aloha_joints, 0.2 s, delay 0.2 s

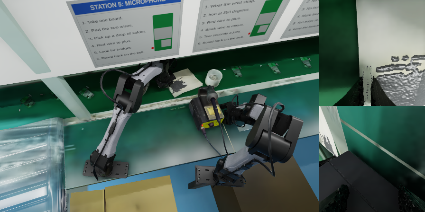R joints -26 95 43 -25 -48 43, 310 -267 37, 46 60 -65, -70 -20 -68, 51. L joints -26 148 128 -57 9 -58, 482 -12 -7, 13 -24 -96, 49 -83 27, 9. Camera -102 6 824, 47 3 -88, 6 -100 0
[-0.461, 2.584, 2.243, -0.995, 0.160, -1.012, 0.09, -0.455, 1.665, 0.751, -0.432, -0.844, 0.742, 0.55]

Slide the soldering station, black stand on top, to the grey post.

[-0.460, 2.596, 2.257, -1.010, 0.161, -1.009, 0.00, -0.466, 1.671, 0.757, -0.437, -0.847, 0.733, 0.55]
